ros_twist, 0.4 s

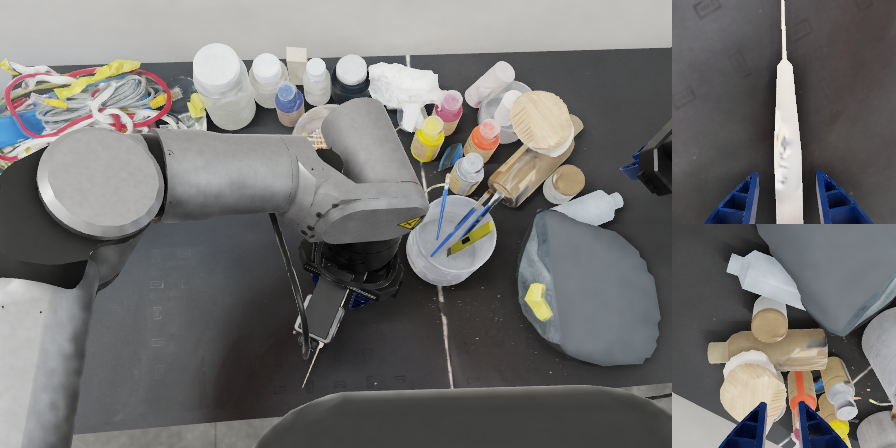R 362 -303 205, 11 14 -98, -67 74 3, 17. L 257 4 22, -28 13 -95, 41 91 0, 31. Camera 141 14 885, 23 -1 -97, -3 -100 0

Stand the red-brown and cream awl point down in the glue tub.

right_twist: {linear: {x: 0.000, y: 0.000, z: 0.000}, angular: {x: 0.00, y: 0.00, z: 0.00}}
right_gripper: {position: 0.017}
left_twist: {linear: {x: 0.000, y: 0.001, z: -0.015}, angular: {x: 0.00, y: 0.00, z: 0.00}}
left_gripper: {position: 0.030}
